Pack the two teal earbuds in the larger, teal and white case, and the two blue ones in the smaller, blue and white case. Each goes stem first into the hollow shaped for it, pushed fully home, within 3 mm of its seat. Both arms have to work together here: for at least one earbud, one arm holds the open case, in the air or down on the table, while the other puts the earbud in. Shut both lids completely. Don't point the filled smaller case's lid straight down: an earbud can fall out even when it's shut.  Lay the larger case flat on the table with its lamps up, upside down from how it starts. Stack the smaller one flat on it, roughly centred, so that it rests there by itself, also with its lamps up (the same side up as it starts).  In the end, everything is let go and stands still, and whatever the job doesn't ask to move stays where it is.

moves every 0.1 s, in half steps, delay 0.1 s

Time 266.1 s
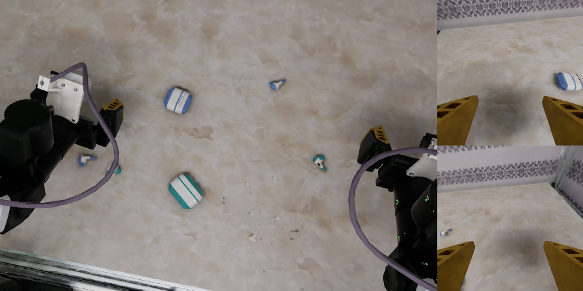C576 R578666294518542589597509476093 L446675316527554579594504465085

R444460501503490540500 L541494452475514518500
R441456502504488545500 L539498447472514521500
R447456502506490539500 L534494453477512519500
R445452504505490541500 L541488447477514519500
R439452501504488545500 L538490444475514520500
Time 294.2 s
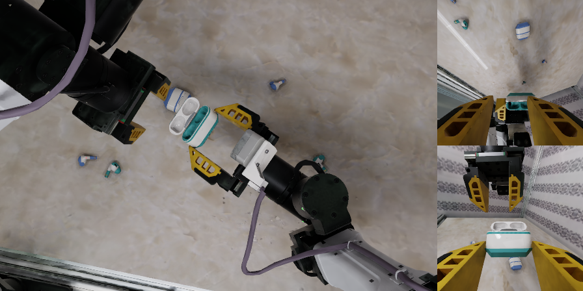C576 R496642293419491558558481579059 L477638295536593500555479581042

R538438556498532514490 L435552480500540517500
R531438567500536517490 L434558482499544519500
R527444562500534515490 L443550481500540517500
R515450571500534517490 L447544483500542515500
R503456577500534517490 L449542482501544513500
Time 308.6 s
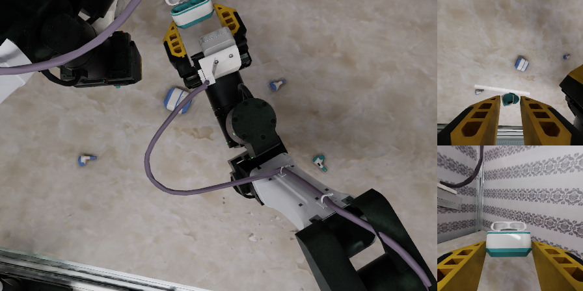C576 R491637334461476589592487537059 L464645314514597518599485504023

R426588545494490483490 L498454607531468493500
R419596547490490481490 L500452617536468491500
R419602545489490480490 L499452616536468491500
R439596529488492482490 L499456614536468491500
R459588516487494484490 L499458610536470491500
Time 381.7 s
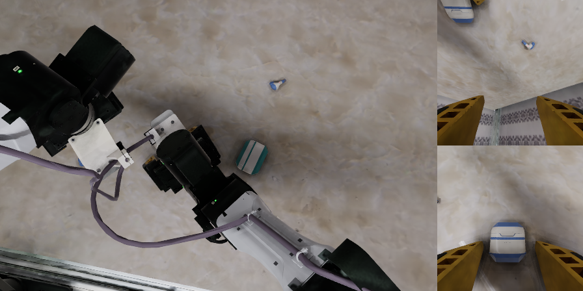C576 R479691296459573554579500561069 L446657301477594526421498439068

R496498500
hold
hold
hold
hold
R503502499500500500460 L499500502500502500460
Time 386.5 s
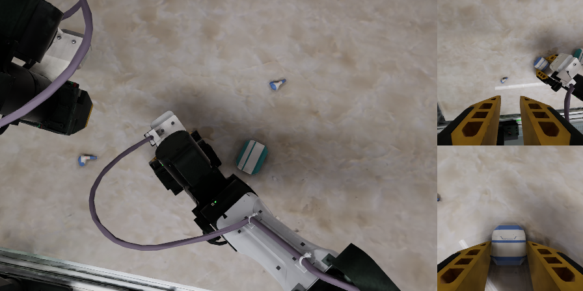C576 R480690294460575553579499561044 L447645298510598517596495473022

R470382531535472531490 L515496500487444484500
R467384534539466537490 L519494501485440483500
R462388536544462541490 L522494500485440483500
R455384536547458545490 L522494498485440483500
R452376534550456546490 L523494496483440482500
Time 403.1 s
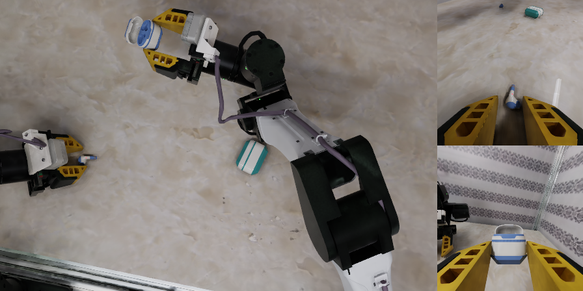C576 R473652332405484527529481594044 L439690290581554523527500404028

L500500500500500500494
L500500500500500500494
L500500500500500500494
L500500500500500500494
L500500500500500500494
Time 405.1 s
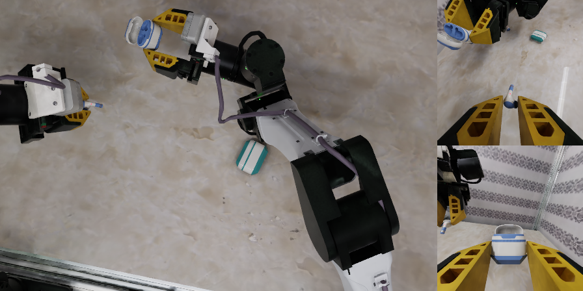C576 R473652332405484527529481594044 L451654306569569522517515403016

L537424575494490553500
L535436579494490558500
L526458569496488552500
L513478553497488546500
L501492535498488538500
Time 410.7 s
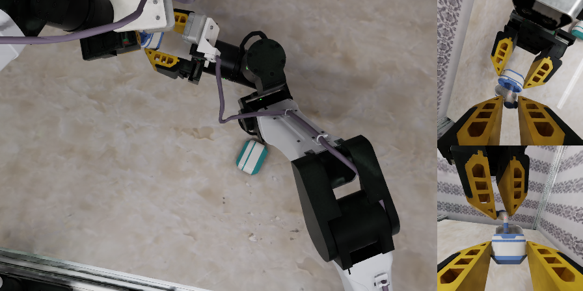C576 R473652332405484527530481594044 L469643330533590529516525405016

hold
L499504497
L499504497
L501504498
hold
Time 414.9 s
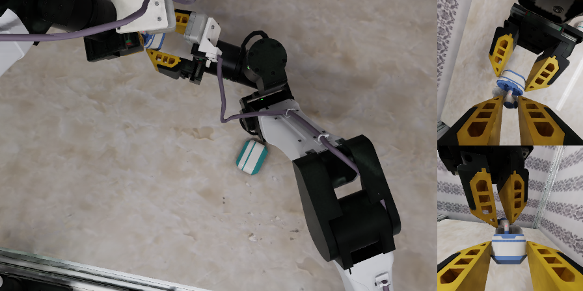C576 R474653333405485527530482594044 L470647331534590528517523404016

R498494499 L503508497
R498494499 L503508499
R498494499 L501508498
R498494499 L501508498
R498494499 L501508498
R498494499 L501508498
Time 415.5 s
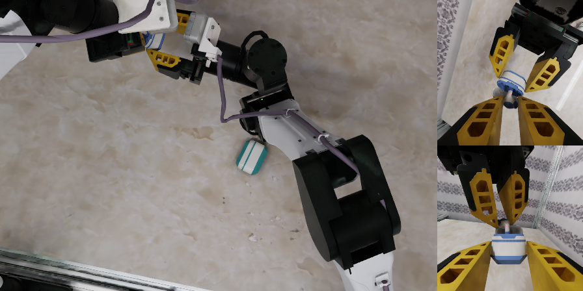C576 R474653333405485527530482594044 L470648331533590529518524405016

R498494499 L499506497
R500494500 L499506497
R498494499 L501506498
R500494500 L499506497
R500494500 L501506498
R500492500 L501504498
R500492500 L501504498
R498492499 L499504497
R500492500 L501504496
R500492500 L501504498
R500492500 L499504497
R500492500 L501504498
R500492500 L501502498
R500492500 L501502498
R500492500 L502506494
R498494499 L505508493
R498492499 L505508493
R498494499 L505508493
R498494499 L505508493
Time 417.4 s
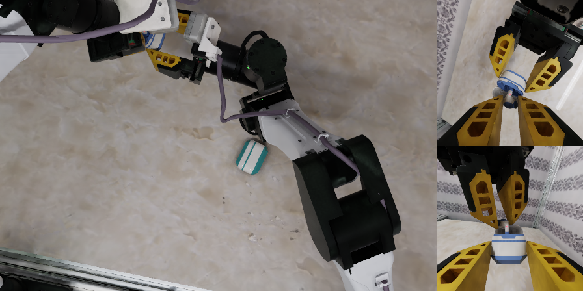C576 R474653333405486528530483594044 L470648331532590529518524405016

R498494499 L505508493
R498494499 L505508493
R498494499 L505508493
R498494499 L505508493
R498494499 L505508493
R498494499 L505508493
R498494499 L506508491
R498494499 L506508491
R498494499 L506508491
R498494499 L506508491
R498496499 L508512490
R498494499 L511514489
R498496499 L512514487
R499496497 L512514487
R499496497 L510514487
R497496497 L510514487
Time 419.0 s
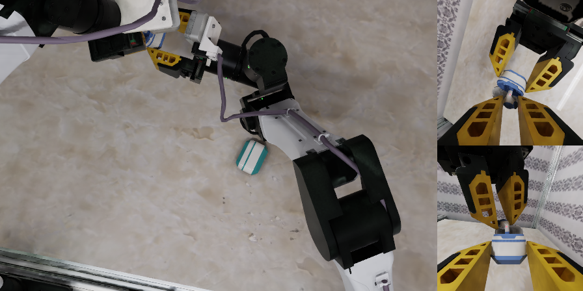C576 R474653333405485528531483594044 L470648332531590530519525405016

R497496497 L510514487
R499496497 L510514487
R497496497 L510514487494502498500
R499496497 L510514487494502498500
R499496497 L510514487
R499496497 L510514487
R499498497 L510514487
R499498497 L510514487
R502508501 L505514487
R502508501 L505514487
R502508501 L503514486
R502508501 L505514487
R502508501 L505514487
R502508501 L505514487
R502508501 L505514487
R502506501 L505514487
R502506501 L505514487
R502508501 L505514487
R502506501 L505514487494502498514
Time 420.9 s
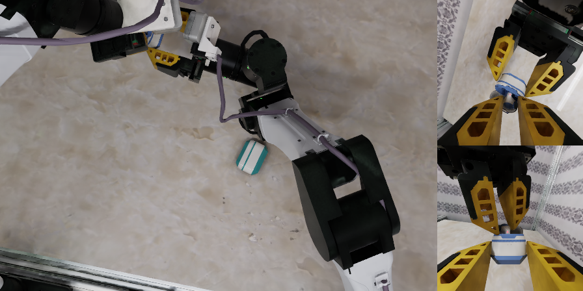C576 R473652333405484527530481593044 L471648332532590530519525405016

R502506501 L505514487494502498506
R502506501 L503516486494502498500
R502504501 L502516484492502499500
R501504503 L504514484494502500500
R502504501 L504514484494502500500
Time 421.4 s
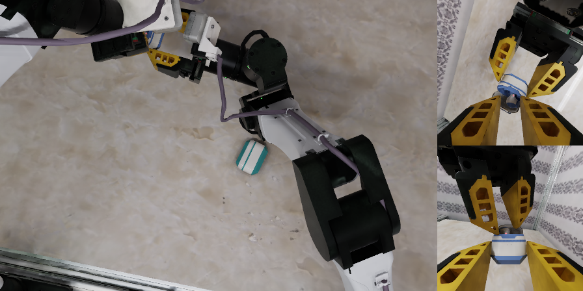C576 R473652333405484527529481594044 L471648332532590531519526405022

R502504501 L504514484494502500500
R502504501 L502514484494502500500
R502504501 L502516484494502500500
R502504501 L498504484494502500500
L492492484494502500500
L485476483494502500500
L480458485494502498500
R501506503 L470436484
R502512505493502497490 L464420483
R519498495488506497490 L458432466500498494500
R537484483485508500490 L453448451503492488500
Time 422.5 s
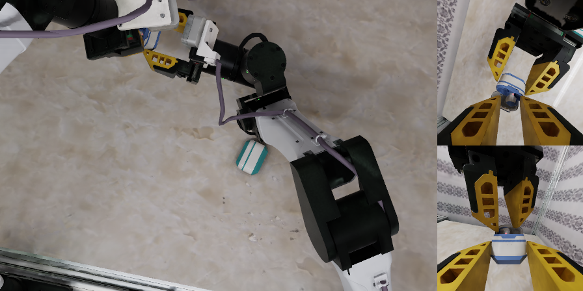C576 R472649331405481525529476593044 L470644330531591526518521404022

R551470471484510502490 L451464435506488485500
R542460480492510503490 L455456452510488485500
R548448483495512507490 L477444482515492484500
R554468483490512504490 L496432509522496483500
R560492479480512503490 L499434513522496483500
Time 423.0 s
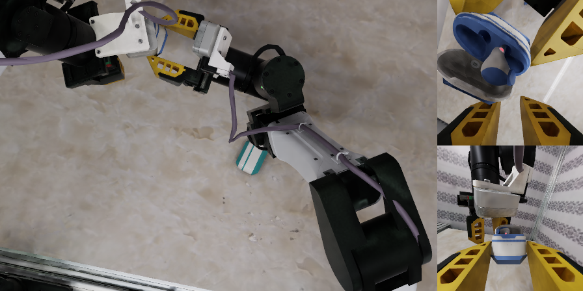C576 R477636322407476527533475591044 L463647319530593521521515403022

R549510492478510500490 L498434510519496484500
R547502491480512503490 L490450483520490478500
R549492485479512504490 L480466459519482473500
R557474476482514508490 L472482441518476471500
R550472488487514506490 L482476465517480474500
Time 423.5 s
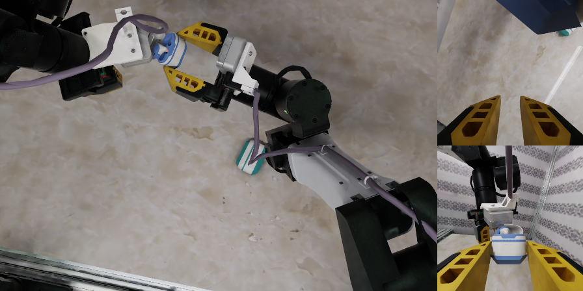C576 R485629314409475532537481591044 L461648314534591524527515405022

R548470489488516508490 L497466497519488480500
R545490490480516507490 L507454520520494482500
R546498486473518508490 L506454517519496486500
R539506500474516505490 L504458510516498487500
R528492505475518509490 L509470499514490482500
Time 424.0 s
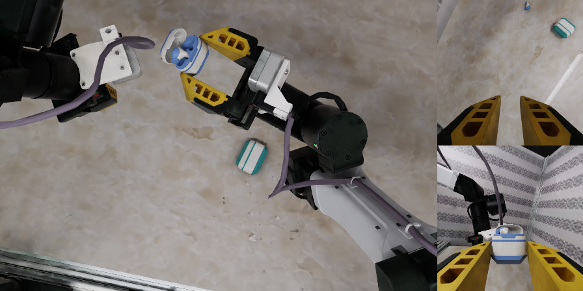C576 R492614305414465537545480587044 L459649311537589528534516407022

R519486507474522511490 L516482492514482476500
R514482503471524514490 L522494483514476471500
R506502513468520509490 L522486494512482475500
R488510525465520507490 L549486511515482474500
R473520541460522508490 L570486528518480473500
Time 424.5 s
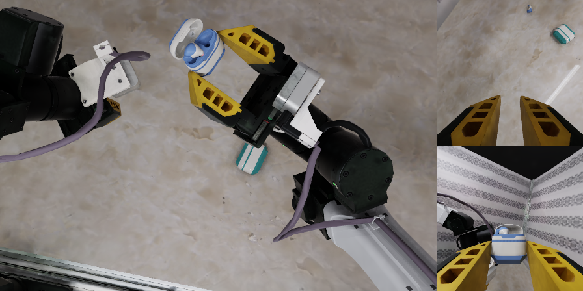C576 R497595298425451544557483580044 L461653307541585534546513412022

R461514544458522507490 L587498531516478472500
R469520546462520502490 L565496531513480479500
R484530550469518496490 L563502543512478481500
R495548554471514491490 L566508546510478485500
R492560553473510487490 L579516545510480485500
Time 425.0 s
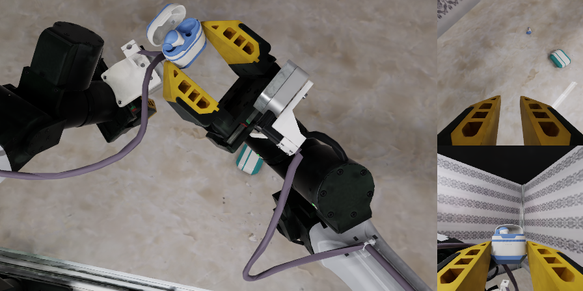C576 R492589297433448552563495577044 L474656309547579539554509416022

R488560547474506485490 L565508537512484487500
R487558544476504486490 L564498543514482486500
R487556542477504487490 L571492548516482483500
R487554538479502487490 L585498551516482483500
R488552534481502488490 L573488549515484484500
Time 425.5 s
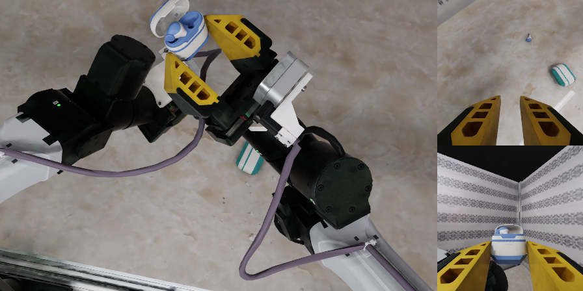C576 R492590300434450556565498576044 L486665311547578540560505420022

R489550528483502489490 L578476553518484483500
R490544524487500490490 L583472557520484482500
R494532515490500494490 L595482558519484480500
R497516507 L577484549518486483500
L576486546515484484500
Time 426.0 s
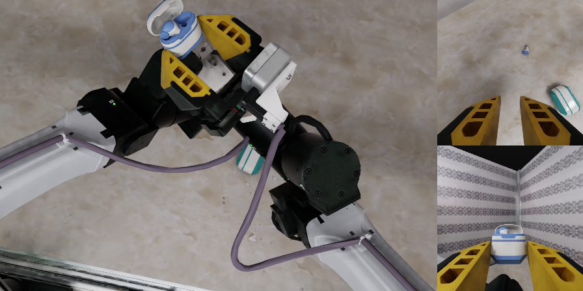C576 R491597303431459560566501575044 L500672315548576543564503423022

R501496496 L581482550516484483500
R501494496 L593482553518484481500
R501494496 L577484544516486483500
R501494496 L568482540515486484500
R501494496 L559478541514488486500
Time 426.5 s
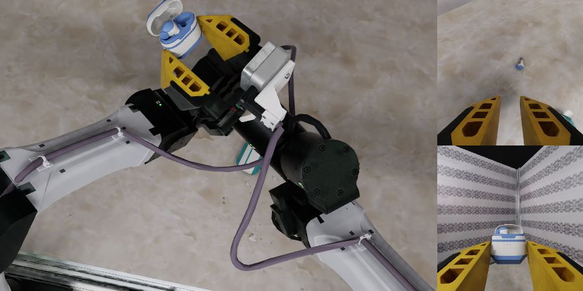C576 R490597303431459560566501575044 L512677319549574547568501427022

R501494496 L559474541516488487500
R501494496 L555476535514490486500
R501494496 L547476532513490488500
R501494496 L542474530513492488500
R501496496 L537474530515492491500
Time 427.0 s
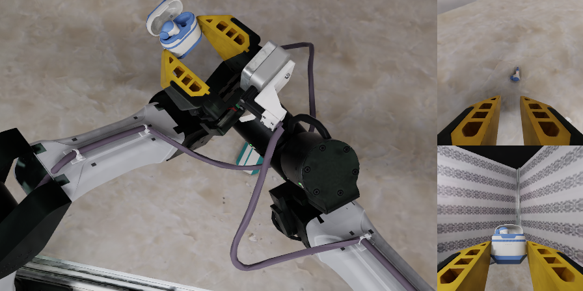C576 R490597303431459560566501575044 L520680321549572549571499430022

R501496496 L536472529515492491500
R501496496 L538472528513492490500
R501496496 L536474528513494490500
R501496496 L533474526513494490500
R501496496 L525472523512494492500
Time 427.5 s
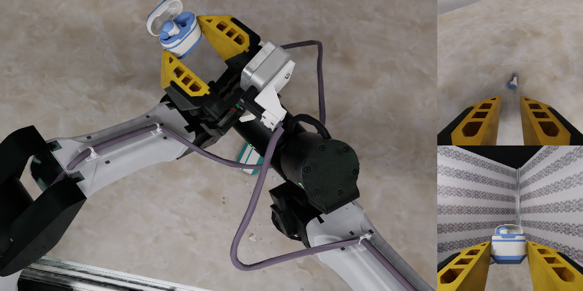C576 R490597303431459560566501575044 L523681322549571550572499431022

R501496496 L523470522514494493500
L521466522514496493500
L521468522514496493500
L521468522512496492500
L518472520512496492500
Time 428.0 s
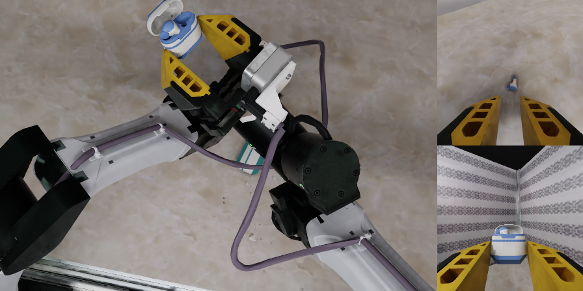C576 R491596303432458560566500575044 L524680323549570552573499432022

L512482513509498495500
L504494506
hold
hold
hold
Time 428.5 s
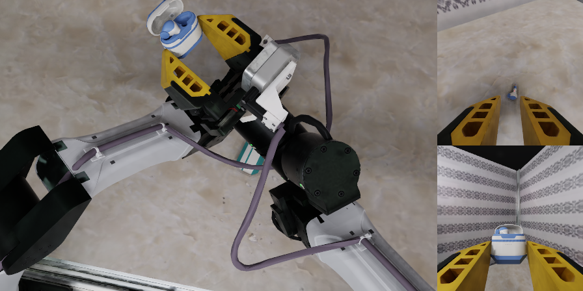C576 R491596303432458560566500575044 L526677325550566556574500433022

hold
L504520500499504502514
L509536499499504502514
L509538499497506501508
L510536497
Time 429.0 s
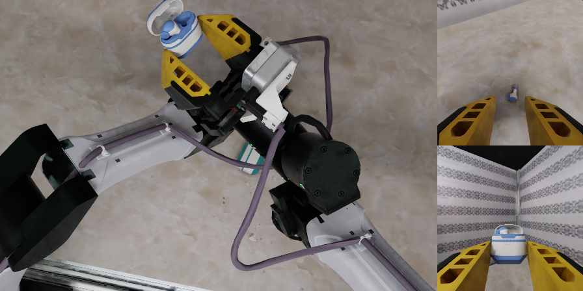C576 R491596303432458560566500575044 L526681326550566556574500433035

L511524500
L513518501501506498500
L513512501501506498500
L511512500501506498500
L511512500501506498500
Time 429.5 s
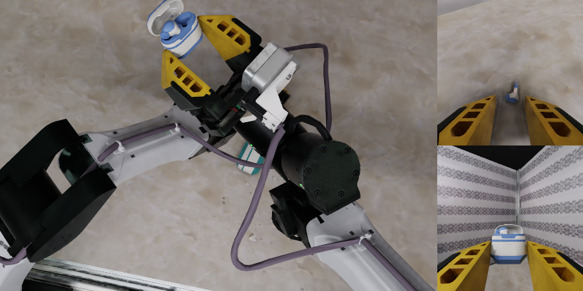C576 R491597303432458560566501575044 L527687326550567555574500433035

L509510499501506498500
L509512499
L509512499
L507508499
L506506496
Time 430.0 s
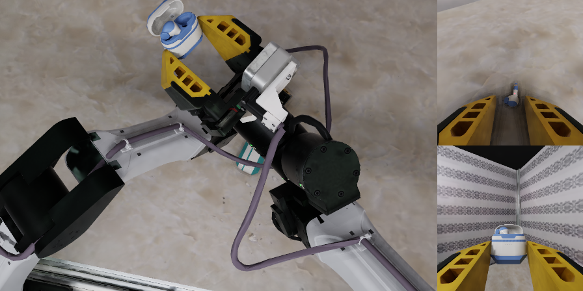C576 R491597303432459560566501575044 L528689327550567555574500433035

L506502496
L504500495
L504502495
L504502495
L501502496
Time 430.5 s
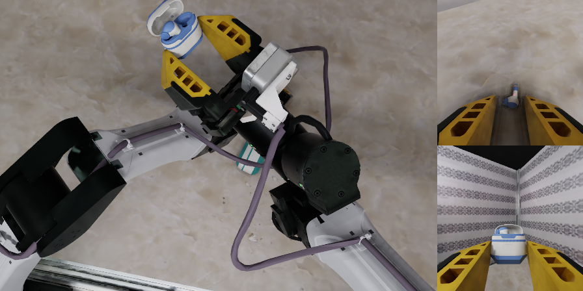C576 R491597303432458560566501575044 L528689327550566556574500433035

L501502496
hold
hold
hold
hold
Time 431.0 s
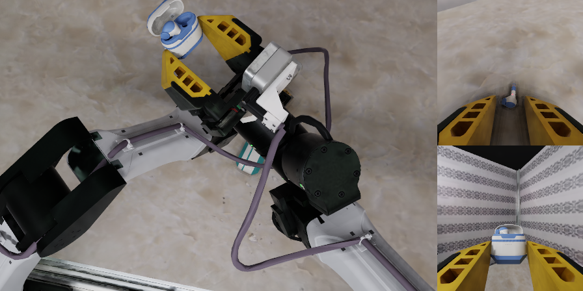C576 R491596303432458560566500575044 L529689327551566554572500431035

hold
L497502501500500500495
L497502501500500500495
L497502501500500500494
L497502501499498502494
L497502501499498502494
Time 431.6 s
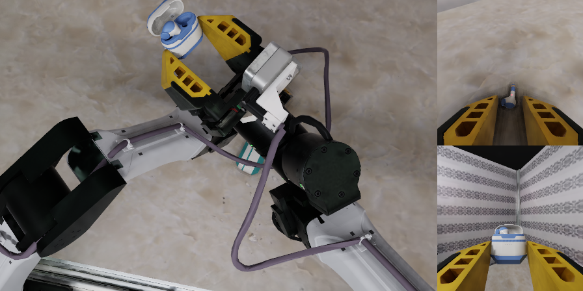C576 R491596303432458560566500575044 L529689327552566554572500431029

L497504501499498502494
L497502501499498502494
L497502501499498502494
L498502499499500502494
L498502499497500501494
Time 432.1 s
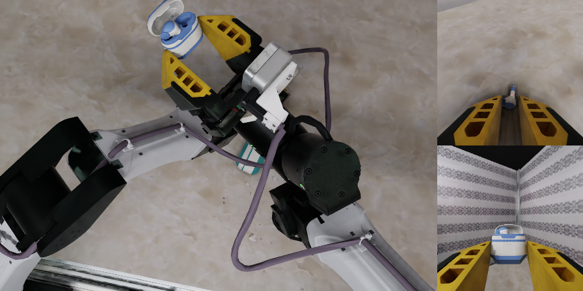C576 R491596303432458560566500575044 L529689327552566554572500431018

L498502499497500501494
L498502499497500501494
L498502499499500502495
L498502499499500502507
hold
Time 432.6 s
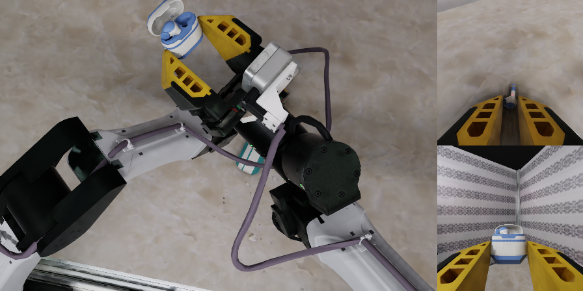C576 R491596303432458560566500575044 L529689327552566554572500431016

hold
L496472499
L496442499
L496436499
L476416495503502503500
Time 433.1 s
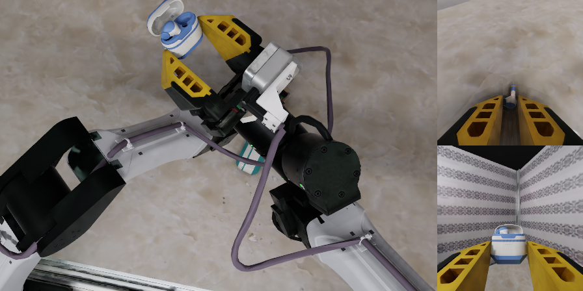C576 R491596303432458560566500575044 L529689326551568553572501431016

L459396494505506504500
L448380494509508504500
R519512484501494496490 L431384494509508506500
R541524469503486493490 L419404491506510511500
R557530456504480491490 L414424485505512515500
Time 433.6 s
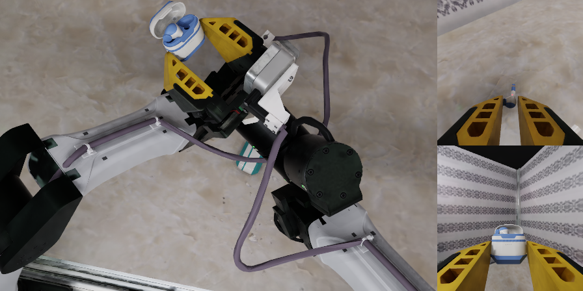C576 R492599302431460560565500576044 L523675326550568554570505429016

R540510460506480496490 L432446481503510514500
R529506454509474495490 L434446478503512514500
R527508448509470493490 L430440476503512514500
R538520444508466490490 L417432475505514515500
R531512456505472493490 L430436480504510510500
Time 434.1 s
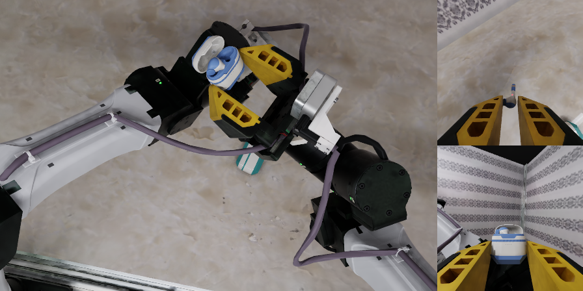C576 R504605296422464551556495583044 L509665325545573552565513425016

R509502467506478496490 L431436479504512510500
R492494473504484500490 L430442472504514512500
R490494481502490501490 L417442466502516516500
R494496489500494500490 L431448472504512512500
R494498493 L430446470504512512500
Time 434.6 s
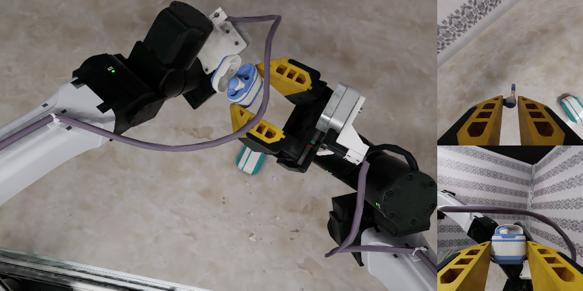C576 R507605293417465544550492586044 L499655325543574552560519423016

R495500496 L428450465503514514500
R496500499 L415446459501516518500
R496500500 L429454467501514513500
R496500500 L429454463501514513500
L428454460500518515500
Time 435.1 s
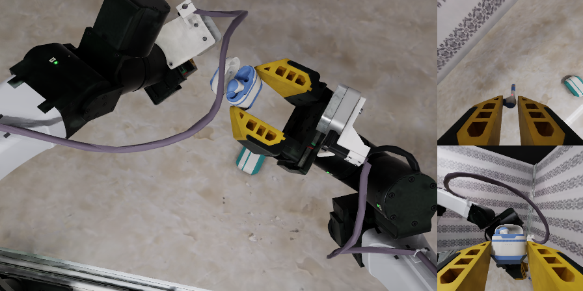C576 R507605292417465543549492587044 L486646322539577551553526419016

L418444456501520518500
L434446465502516512500
R496514500501492496490 L436440461504518512500
R493528497503484493490 L434438460503522514500
R490542498503476488490 L423432456504524517500
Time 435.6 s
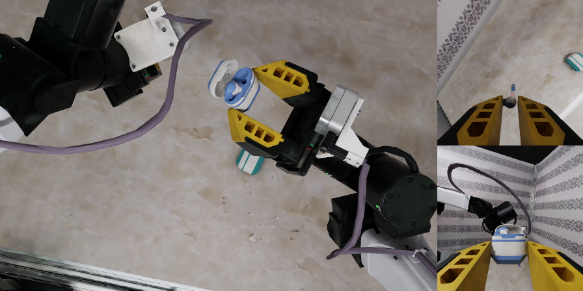C576 R506605291416465541546491588044 L474642318535581547544530415016

R491540505500480489490 L438438462506520511500
R476544516503480488490 L438444456506522513500
R460544525504480489490 L437452453502526516500
R443556533504480489490 L427450451501530520500
R435566534503482488490 L430454454503532520500
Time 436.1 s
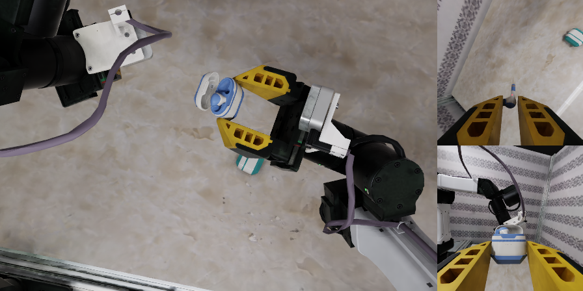C576 R501612292409470529533488594044 L462634315530585544531534411016

R429564532504484489490 L440462450500534522500
R433560533508486490490 L449472449498536521500
R433562538506488491490 L465478458498528514500
R434568540506490491490 L477482465500520506500
R432570540504490491490 L490482470500512500500
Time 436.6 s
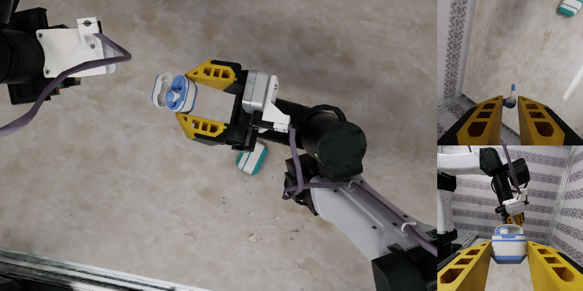C576 R487623296405474517521486597044 L452631312525589538512537408016

R432574540504492491490 L493480474501508498500
R432578541502492490490 L494480476501504496500
R433584544498494488490 L496478479503504497500
R433588544496494488490 L490484481501512503500
R433592544494494489490 L483494484501518509500
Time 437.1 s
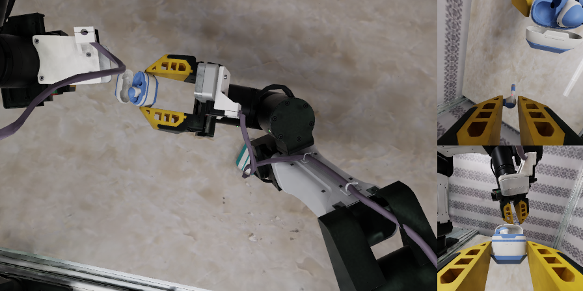C576 R474631301403476508513480597044 L451630309526589537508536407016

R431594543492494488490 L480506492498524516500
R431598543492492488490 L484516496494528519500
R431598543493494486490 L491520501494532519500
R436596541493494486490 L495528507491530518500
R452584533490496487490 L497536507489524517500
